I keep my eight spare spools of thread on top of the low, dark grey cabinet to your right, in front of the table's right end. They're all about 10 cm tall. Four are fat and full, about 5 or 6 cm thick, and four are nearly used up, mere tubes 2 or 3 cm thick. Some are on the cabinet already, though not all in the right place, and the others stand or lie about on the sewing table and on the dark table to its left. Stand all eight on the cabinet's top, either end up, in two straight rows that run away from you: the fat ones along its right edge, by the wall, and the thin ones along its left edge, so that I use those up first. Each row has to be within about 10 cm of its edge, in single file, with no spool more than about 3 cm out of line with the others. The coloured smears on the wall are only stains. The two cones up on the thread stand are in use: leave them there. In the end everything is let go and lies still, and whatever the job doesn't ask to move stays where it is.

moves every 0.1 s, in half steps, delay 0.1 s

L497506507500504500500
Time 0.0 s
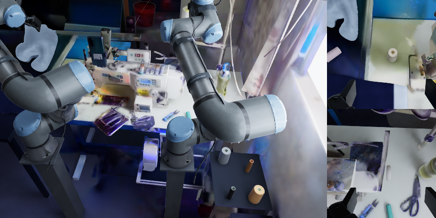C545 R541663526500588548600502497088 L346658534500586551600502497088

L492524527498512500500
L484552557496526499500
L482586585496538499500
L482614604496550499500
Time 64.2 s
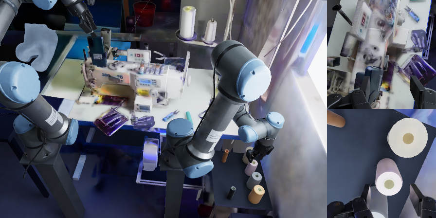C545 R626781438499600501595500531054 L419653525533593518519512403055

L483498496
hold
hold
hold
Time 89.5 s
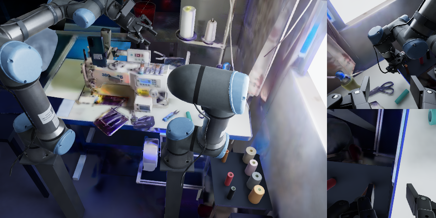C545 R571759475496599485492515599045 L494652511583548472453534419055

R494498503500492500500
hold
hold
hold
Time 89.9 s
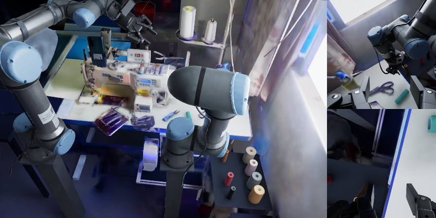C545 R571758476496599485488514598045 L494652511583548472453534419055

hold
R498502500500496502500
R495502509502486502500
R489504520505474503500
R482504531505460503500
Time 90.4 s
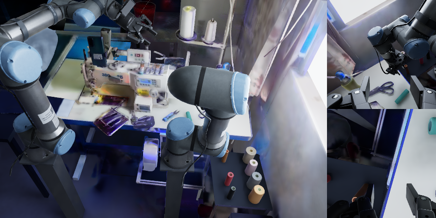C545 R570759477496599486481513597045 L494652511583548472453534419055

R477504540505448503500
R470504547507438503500
R467504553509430505500
R462506556509424505500
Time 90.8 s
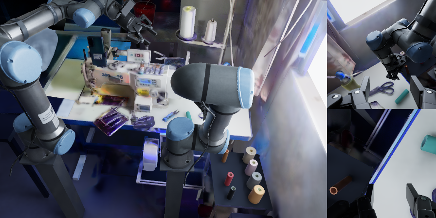C545 R565759485498599489447509584045 L494652511583548472453534419055

R455506555507420505500
R449506556508418503500
R447506552507418503500
R447506550507420503500
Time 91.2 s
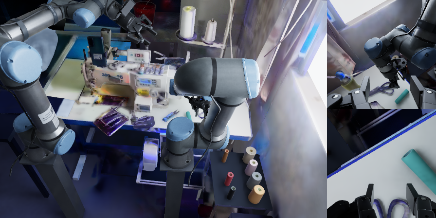C545 R556761495500600494412503547045 L494652511583548472453534419055

R448504544507424503500
R451502541507432503500
R454502533507440503500
R461504526504450501500
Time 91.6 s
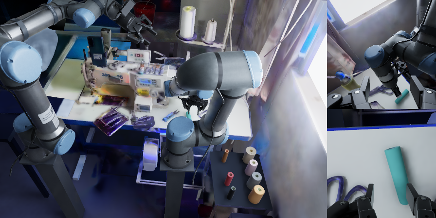C545 R547762502501600497400501505045 L494652511583548472453534419055

R469502521504462501500
R481502511502476500500
R493500505500490500500
hold
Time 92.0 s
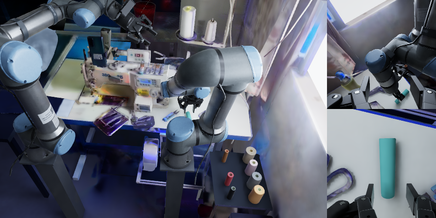C545 R543762505500600499401500486045 L494652511583548472453534419055

hold
hold
hold
R500506502500500500505
R502514502500500500505
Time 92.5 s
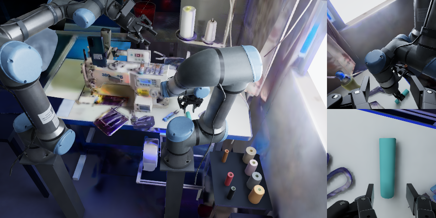C545 R543762505500600499401500486045 L494652511583548472453534419055

R504522499500500500505
R506524497
R504524497
R502522498
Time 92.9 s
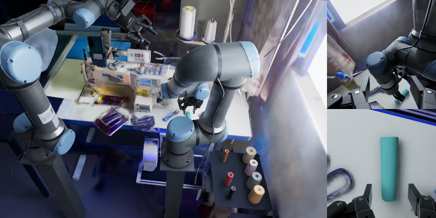C545 R544766505500600499401500486050 L494652511583548472453534419055

R500522498
R500520498
R500514498
R500512498
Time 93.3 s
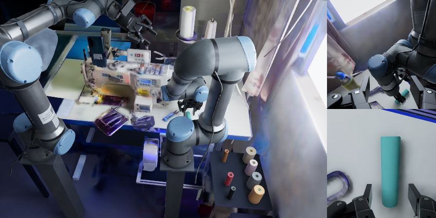C545 R544769505500600499401500486050 L494652511583548472453534419055

R500510498
R500510498
R500504498
R500502498498500500460
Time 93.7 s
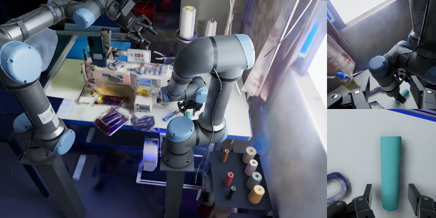C545 R544770505500600499401500486050 L494652511583548472453534419055

R500500498498500500460
R500500498500500500460
R500500500500500500467
R500500500500500500477
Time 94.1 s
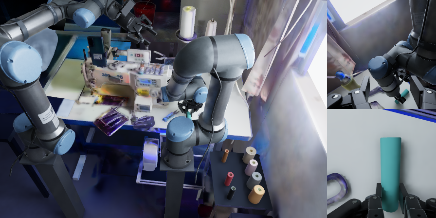C545 R544770505500600498401500486023 L494652511583548472453534419055

R500500500498500500477
R500488500500500500477
R500474500
R500466500
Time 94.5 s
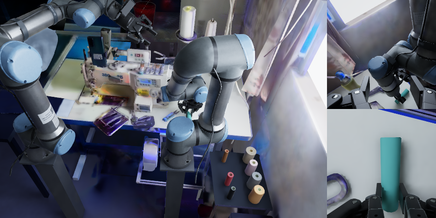C545 R544769505500600498401500486023 L494652511583548472453534419055

R500468502
R500480502
R500490502
hold
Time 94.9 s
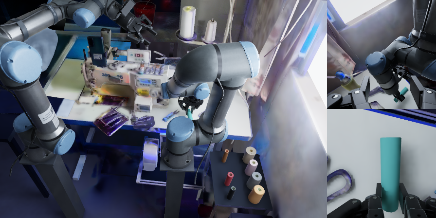C545 R544764505500600498401500486023 L494652511583548472453534419055

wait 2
R500498502500504500490
R498490502498512500490
R496478501496524501490
R494462499494534501490
R493452497494542499490
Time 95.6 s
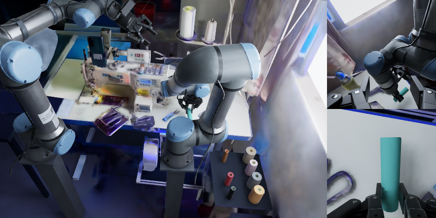C545 R543760505500600495400500502023 L494652511583548472453534419055

R493442495492550499490
R493434491492556499490
R492426485490560499490
R495424479490560497490
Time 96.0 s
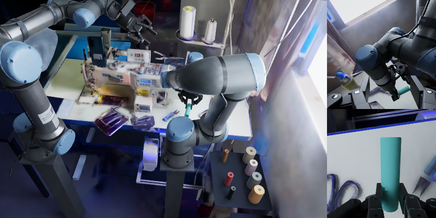C545 R542749503498600491405502532023 L494652511583548472453534419055

R496424472489558495490
R498426470491554495490
R498432470491548495490
R498442472491542495490
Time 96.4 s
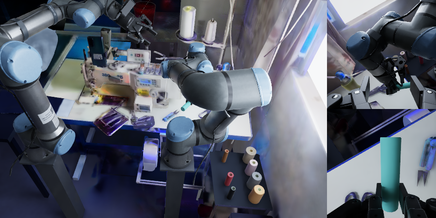C545 R542736498497599485422507562023 L494652511583548472453534419055

R499456476493532497490
R498474484496520499490
R497488492500508500490
R500498498
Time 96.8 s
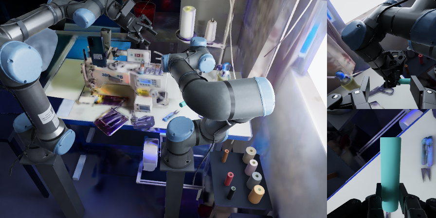C545 R542730495496598483433510573023 L494652511583548472453534419055

hold
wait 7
R498496502498502500490
R491484505496508501490
R481464509492520499490
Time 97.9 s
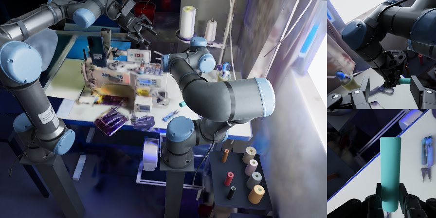C545 R541730495496598482434511574023 L494652511583548472453534419055

R472444514488530500490
R464426517484538500490
R458412518480544499490
R452398519477550497490
